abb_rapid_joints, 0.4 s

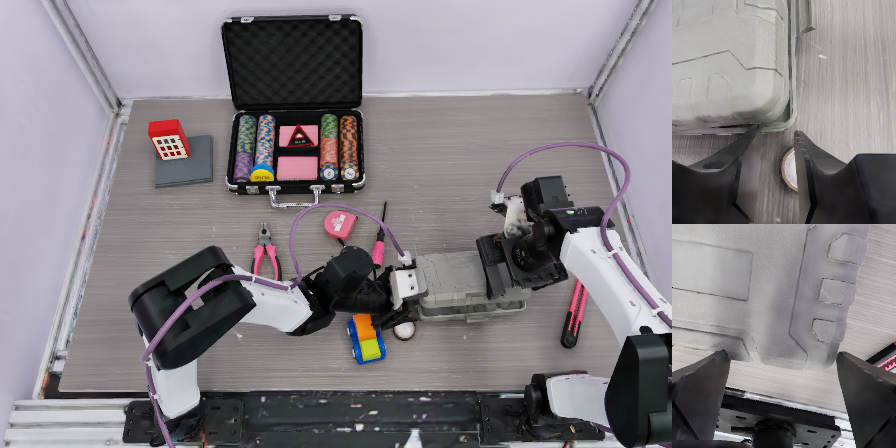R joints 4 74 50 -53 -6 -8, 212 -272 90, 21 13 -97, 24 -97 -7, 79. L joints -57 106 41 37 26 13, 187 -102 53, 8 -91 -41, -100 -9 0, 26. Camera -156 19 971, 49 2 -87, 0 -100 -2
T_ROB_R: MoveAbsJ [4.4,73.7,49.7,-53.4,-6.2,-7.8], vmax, fine, tool0;
T_ROB_R: g_MoveTo 78.8;
T_ROB_L: MoveAbsJ [-56.8,105.6,41.5,37.0,25.8,12.9], vmax, fine, tool0;
T_ROB_L: g_MoveTo 26.2;

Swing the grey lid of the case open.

T_ROB_R: MoveAbsJ [4.4,74.2,49.9,-51.5,-6.0,-7.8], vmax, fine, tool0;
T_ROB_R: g_MoveTo 66.4;
T_ROB_L: MoveAbsJ [-56.8,105.6,41.5,36.4,25.8,13.0], vmax, fine, tool0;
T_ROB_L: g_MoveTo 26.0;
